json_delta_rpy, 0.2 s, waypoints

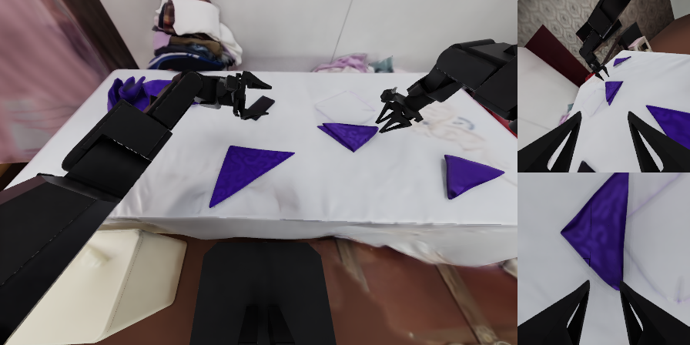R 642 -422 57, 3 31 -95, 100 -10 0, 45. L 624 -1 167, -6 -99 -10, -77 11 -63, 68. Base. Camera 218 22 450, 50 0 -87, 0 -100 0

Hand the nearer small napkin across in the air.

{"right": {"position": {"x": 4.4, "y": 3.5, "z": -4.4}, "rotation": {"roll": 0.2, "pitch": -0.1, "yaw": 0.2}, "grip": 0.44}}
